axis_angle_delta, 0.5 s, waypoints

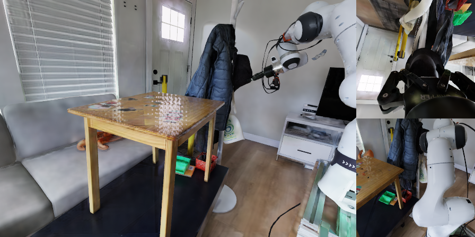R 593 -549 643, 87 17 -47, -25 96 -12, 87. Camera 89 717 733, 64 -70 -30, -73 -69 5

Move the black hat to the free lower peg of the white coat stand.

position: -0.1 0.1 -0.2; rotation: -0.12 -0.38 -0.92 0.8; gripper: 8.7
